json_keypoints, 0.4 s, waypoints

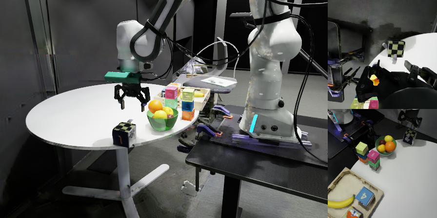R 475 183 144, -1 0 -100, 98 18 -1, 88. Camera -56 918 511, 43 -82 -37, -89 -46 0
{"arm": {"points": [475.6, 183.0, 264.1, 421.8, 173.6, 144.5, 527.6, 193.3, 143.8]}}

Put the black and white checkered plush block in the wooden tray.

{"arm": {"points": [499.8, 223.1, 210.9, 445.9, 214.5, 91.0, 553.0, 231.2, 90.7]}}
